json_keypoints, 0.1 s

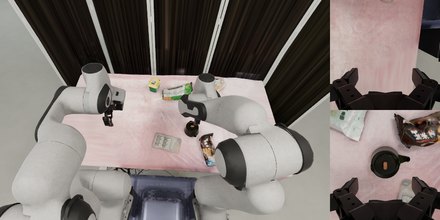R 421 -167 173, 0 0 -100, -100 -2 0, 85. L 324 262 299, -1 0 -100, -100 -2 1, 85. Camera -139 -3 1093, 54 1 -84, 4 -100 1
{"right": {"points": [421.4, -166.9, 292.9, 473.8, -165.7, 172.9, 368.9, -167.7, 172.9]}, "left": {"points": [324.5, 261.5, 419.2, 271.1, 261.1, 299.7, 376.0, 262.8, 298.8]}}

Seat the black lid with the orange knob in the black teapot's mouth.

{"right": {"points": [420.5, -166.9, 295.2, 472.8, -165.5, 175.1, 367.9, -167.4, 175.3]}}
